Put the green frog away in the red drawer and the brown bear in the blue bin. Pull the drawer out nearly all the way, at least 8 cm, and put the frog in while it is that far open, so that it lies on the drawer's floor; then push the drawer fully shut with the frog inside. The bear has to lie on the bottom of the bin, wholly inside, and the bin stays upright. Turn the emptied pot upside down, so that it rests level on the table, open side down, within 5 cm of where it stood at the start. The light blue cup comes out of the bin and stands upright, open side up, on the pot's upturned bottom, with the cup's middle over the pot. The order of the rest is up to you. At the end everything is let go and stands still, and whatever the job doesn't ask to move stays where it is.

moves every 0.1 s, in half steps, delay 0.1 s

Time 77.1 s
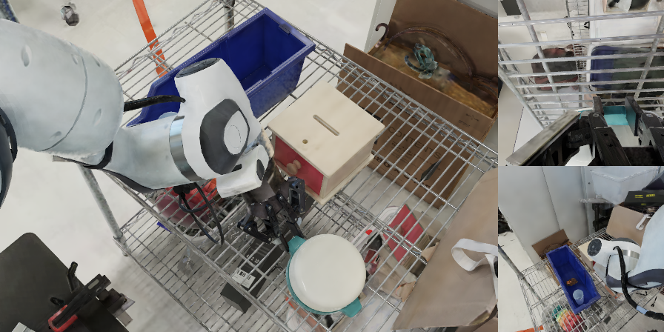C559 R519720345541582460572498569025e431587306

R489530487510502517490
R489524485507500514490
R490516483505500512490
R492512483504500509490
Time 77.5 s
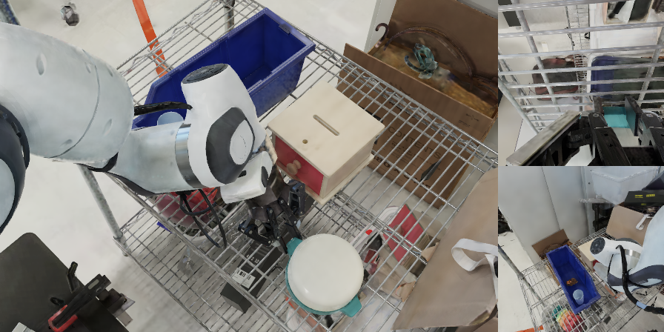C559 R518723346538585463572498569025e433587306

R492510483502502509490
R492510483502502509490
R492510483502502509490
R492508483502502507490
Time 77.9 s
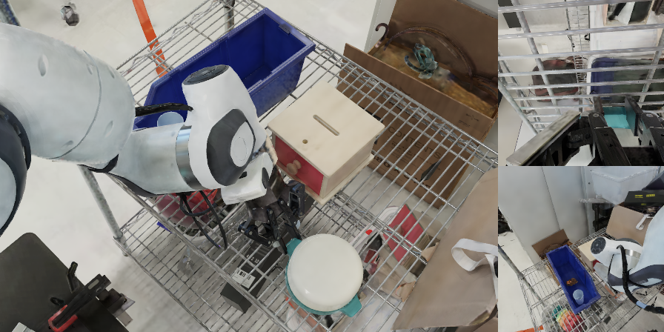C559 R518723346537586464572499569025e433587305

R494506484
R496500484
R499498489
R499494498
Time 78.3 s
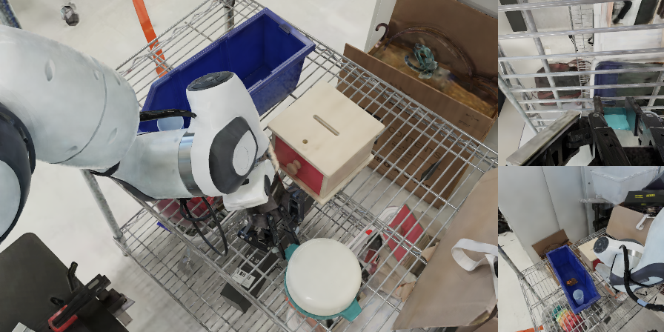C559 R517725343534587464573500569025e434587305

R496494507
R494494515500498500521
R494494515500498500521
R495494513500498500521
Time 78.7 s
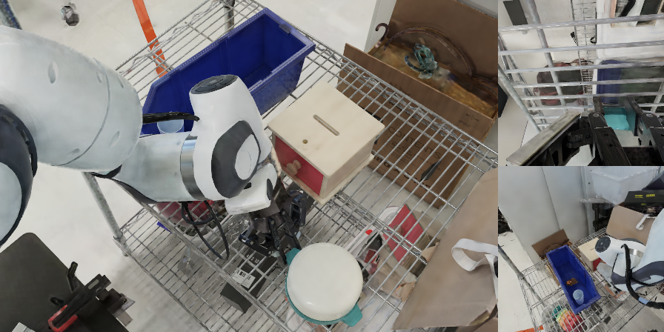C559 R518725342534587463573501568029e435586304

R498494510500498498513
R500496506
hold
R504500499
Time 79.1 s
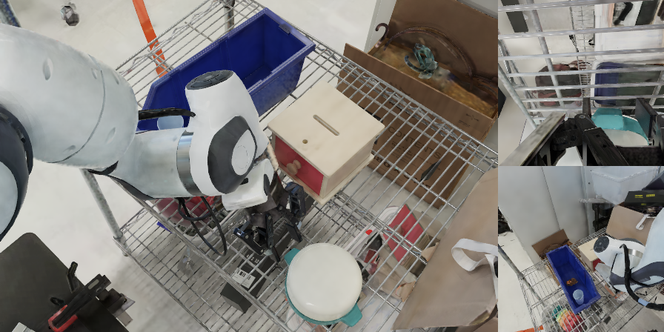C559 R517724344534587464572500569046e434586304

R505500497
R505500497
R505500497
R505500497
R503502497
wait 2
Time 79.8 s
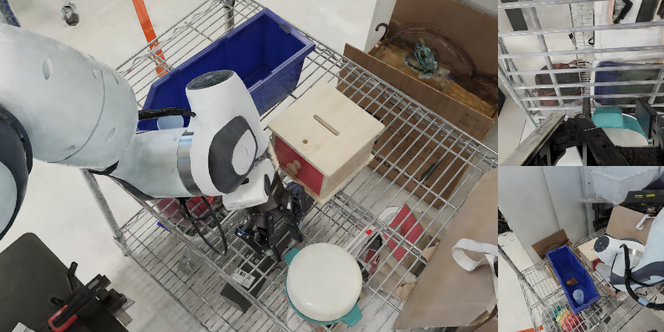C559 R517724344534587464572500569046e434586305

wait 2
R497478503
R496454507
R482418520501504502482
R469386531505506505482
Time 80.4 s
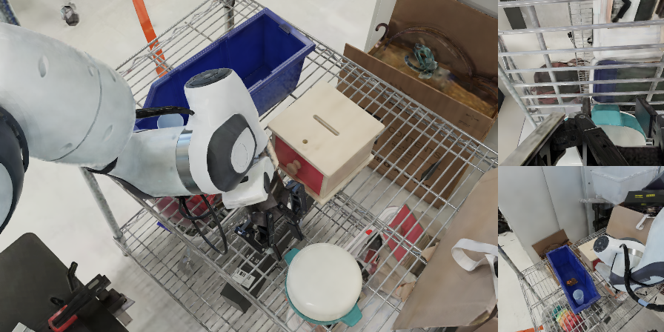C559 R517722345535587464572499569044e433585304

R450368549508510510485
R437366562511512515495
R424376571514512520500
R418386578515512522500
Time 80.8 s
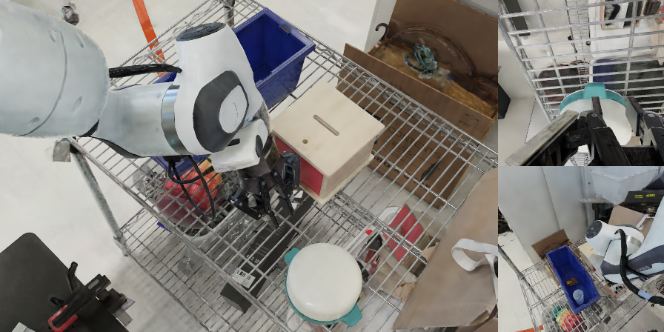C559 R512705352532589466575498566028e430576301

R420398587517512523500
R421404591517514523500
R428420589515512520500
R435434585514512520500
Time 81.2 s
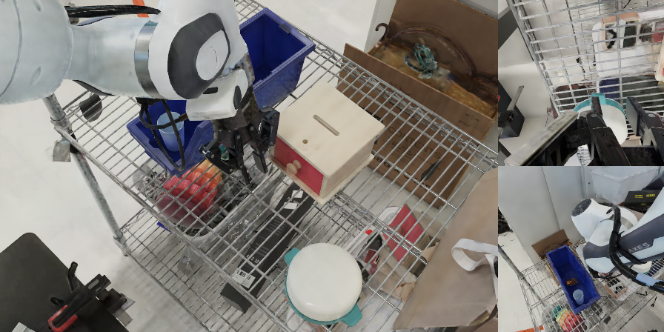C559 R502692363523593471579499561028e427570297

R443446578512512518500
R445456577512512518500
R445462579514514518500
R446468581514514516500
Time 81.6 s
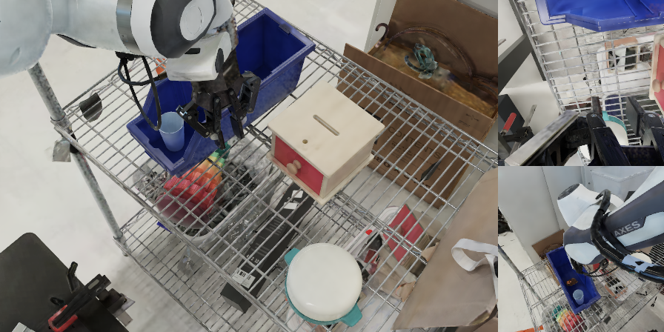C559 R491683376513597478582502557028e426569296

R445478585514516516500
R447488588514516518500
R449496588512518518500
R451512589512518518500
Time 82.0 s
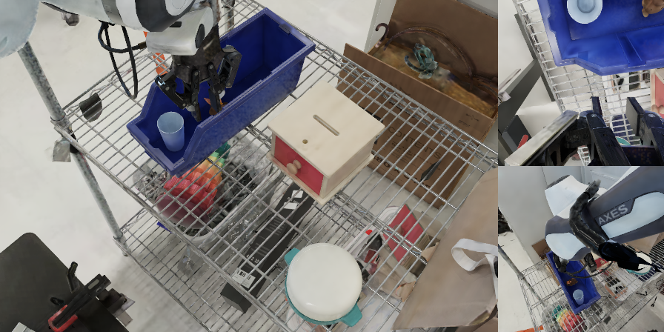C559 R481679386505599485585504553028e425570297

R452524591514518518500
R455532588514516516500
R468550570511514513500
R482560553510512511500
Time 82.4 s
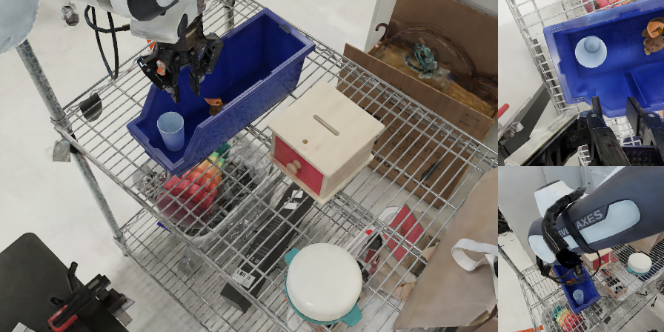C559 R472682397497599490588507548028e425574301

R494564540510510509500
R500560533508510508500
R503544528509508506500
R506532526507508506500
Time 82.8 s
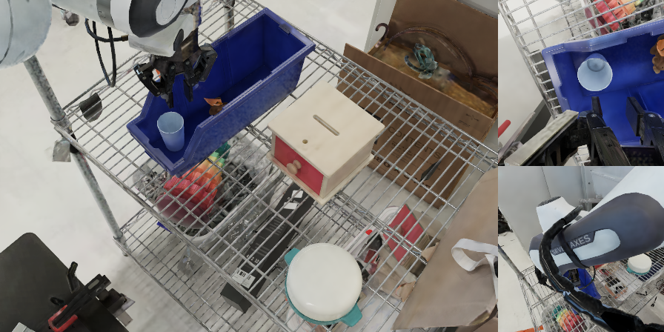C559 R469691400494600492589509546028e426579304

R506524524507506506500
R504520524507506506500
R505520522507506506500
R505520522507506504500
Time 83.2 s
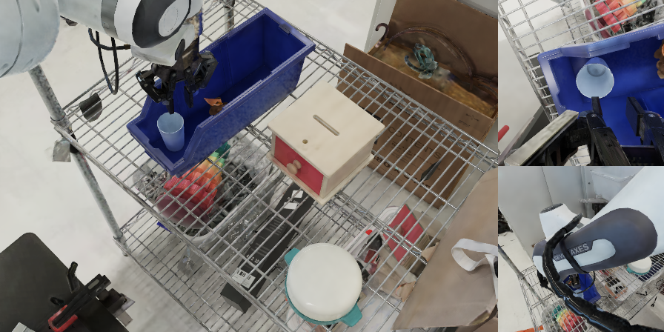C559 R469695400493599492589509545028e427581305

R505520520507506504500
R505520520507506504500
R506516518505506505500
R504510516505506505500
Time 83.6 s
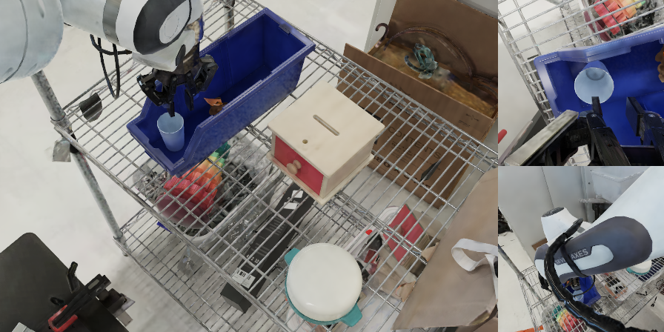C559 R469698401493600493589509545028e427582305

R506506518505506505500
R506502518507506504500
R505500520507506504500
R506500518505504503500
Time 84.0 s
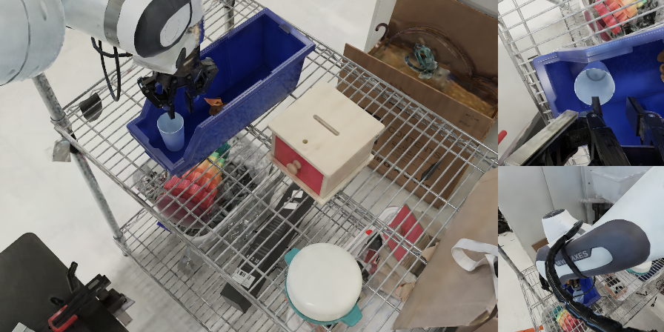C559 R469699401493600493589509544028e427583306

R505500514503504505500
R505500512
R504502507
hold
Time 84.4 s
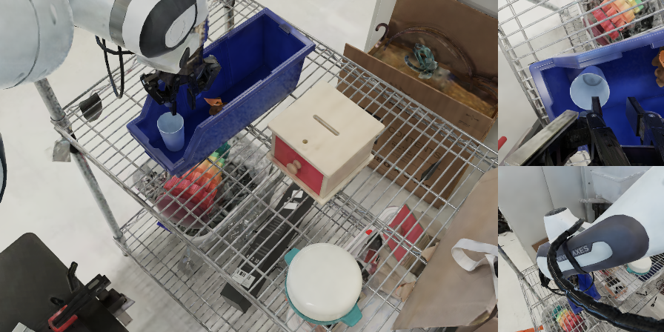C559 R470699402491600496590510543028e429584306

hold
R494498499
R495496497
R497496495
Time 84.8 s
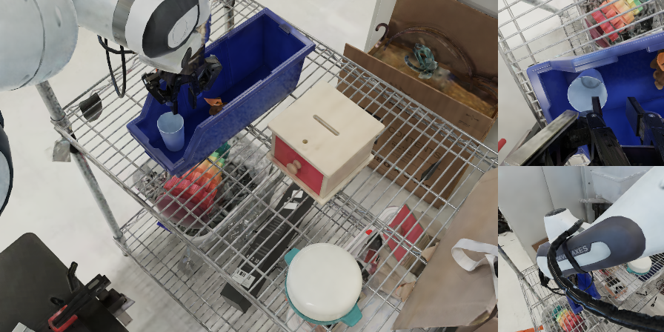C559 R470700403491599496590510543028e429585306

R499498496
R499498496
hold
hold
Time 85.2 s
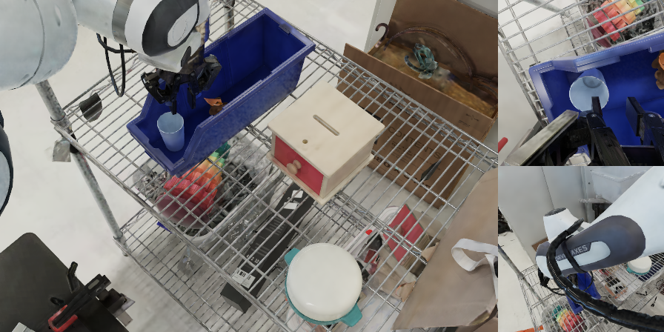C559 R469700403490599496590511543028e429585306

hold
R499514496
R497528495
R496546493
R496558493
R497564495
R499564498
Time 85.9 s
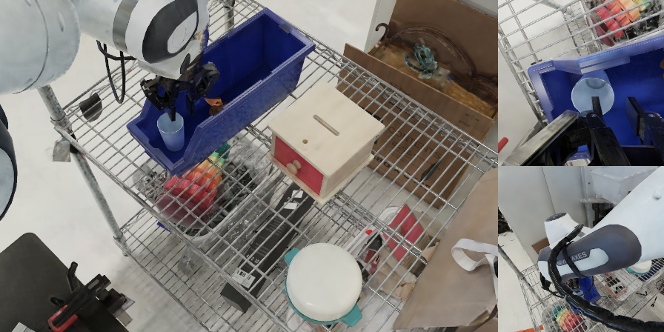C559 R468704402490599494590512543028e429587307

R498546500
R500528502
R501512504505500497500
R500502506507500498500
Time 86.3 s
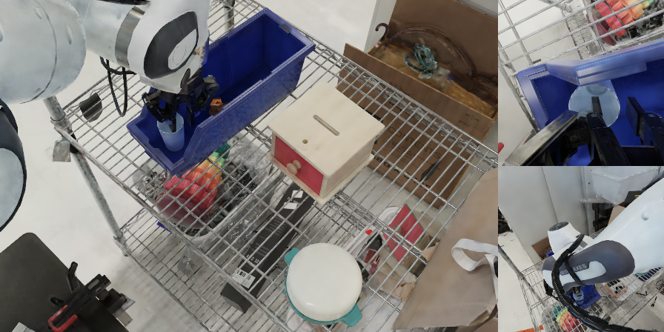C559 R468711401490599493590512542028e429590308

R501502504
hold
hold
R499500496
